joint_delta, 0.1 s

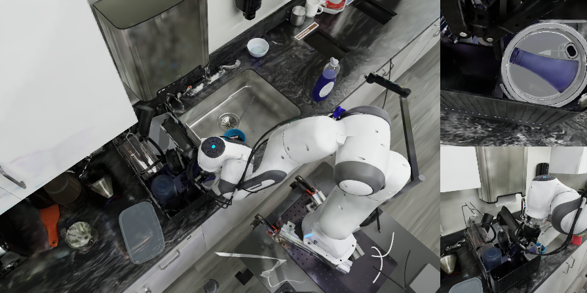R joints 10 -1 17 -146 -13 152 34, 442 211 167, 17 -3 -99, 5 -100 4, 88. Camera 46 510 1354, 34 -32 -89, -68 -73 0

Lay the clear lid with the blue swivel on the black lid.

R500498500500501498500496
